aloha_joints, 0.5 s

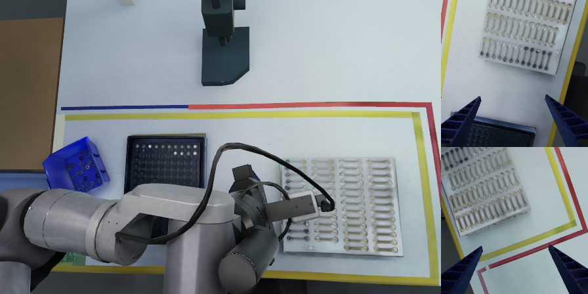R joints -16 -86 12 -94 -102 79 -153, 317 -396 177, 4 36 -93, 94 -33 -9, 103. L joints -65 37 -58 -125 62 87 71, 261 -34 171, 8 -34 -94, -97 -24 0, 103. Camera 305 1 717, 14 10 -99, 1 -100 -10
[-1.139, 0.640, -1.021, -2.181, 1.083, 1.513, 1.233, 0.99, -0.287, -1.493, 0.211, -1.642, -1.787, 1.384, -2.667, 0.99]

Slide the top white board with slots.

[-1.143, 0.645, -1.013, -2.185, 1.088, 1.515, 1.234, 1.00, -0.302, -1.493, 0.217, -1.627, -1.787, 1.394, -2.671, 1.00]
